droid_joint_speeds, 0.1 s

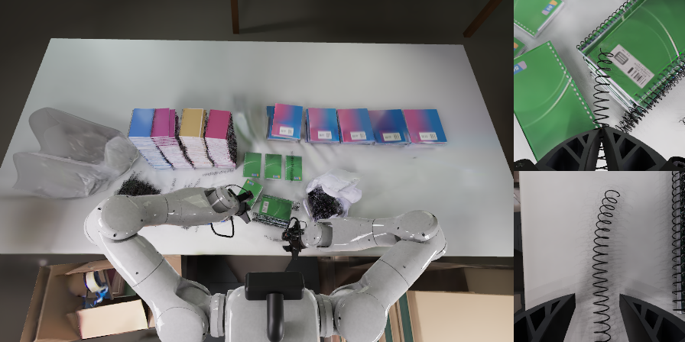R joints 7 -40 -58 -124 61 21 -1, 243 -99 12, 5 42 -91, 99 -13 -1, 34. L joints 146 53 -124 -122 -108 22 9, 364 67 136, 22 -36 -91, -84 -54 0, 10. Camera 58 47 1235, 39 -1 -92, 0 -100 2

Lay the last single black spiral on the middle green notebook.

[0.02, 0.02, -0.01, -0.01, 0.01, 0.01, 0.02, 0.62, 0.29, 0.29, -0.33, 0.58, -1.09, -0.04, 0.67, 1.00]
